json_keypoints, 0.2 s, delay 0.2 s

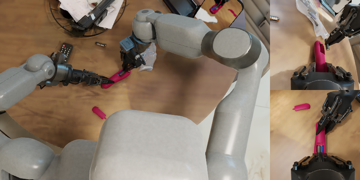R 418 67 50, -25 22 -94, 69 72 -1, 10. L 376 121 28, 12 -84 -53, -44 -52 73, 30. Camera 24 -21 1345, 24 3 -97, 12 -99 0
{"right": {"points": [447.7, 40.6, 163.0, 407.8, 56.6, 50.0, 428.5, 78.1, 49.7]}, "left": {"points": [362.4, 222.1, 90.6, 365.3, 108.1, 45.7, 387.3, 133.7, 9.5]}}

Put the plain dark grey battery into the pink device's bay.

{"right": {"points": [447.4, 40.8, 161.7, 409.9, 60.2, 48.8, 425.2, 76.1, 48.6]}, "left": {"points": [362.4, 222.2, 90.7, 372.0, 115.8, 35.1, 381.0, 126.3, 20.3]}}
